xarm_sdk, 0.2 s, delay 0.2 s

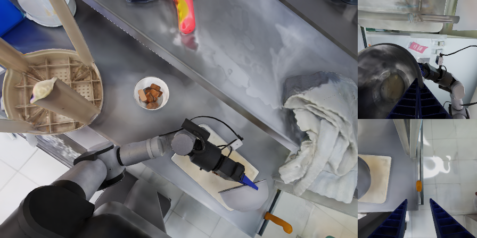R 240 -458 211, 50 0 -87, 0 -100 0, 44. L 311 -212 217, 8 -99 8, 6 9 99, 3. Camera 213 147 760, 24 -5 -97, 56 -81 18
right.set_servo_cartesian([239.9, -458.1, 210.9, -179.9, -29.8, 0.0])
right.set_gripper_position(362)
left.set_servo_cartesian([311.3, -212.2, 217.3, 85.1, 3.9, 4.3])
left.set_gripper_position(27)

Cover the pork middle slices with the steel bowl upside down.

right.set_servo_cartesian([239.9, -458.0, 210.8, -179.9, -29.8, 0.0])
right.set_gripper_position(366)
left.set_servo_cartesian([307.8, -217.9, 195.7, 83.0, 7.9, 3.8])
left.set_gripper_position(0)
